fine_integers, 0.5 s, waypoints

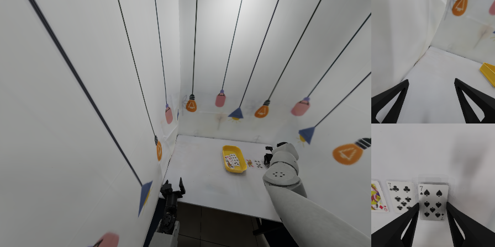R 629 -621 28, 6 1 -100, -11 -99 -2, 54. L 455 132 110, 99 0 -15, 4 -96 28, 89. Base. Camera 153 60 805, 79 0 -61, 0 -100 0
62907,-62058,2835,-31188,1788,-895,5384,45544,13219,10971,22255,3114,19180,8943,0,0,0

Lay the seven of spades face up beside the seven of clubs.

62958,-62002,1630,-31166,1753,-908,5074,45544,13213,10972,22239,3096,19187,8939,-1,-1,2
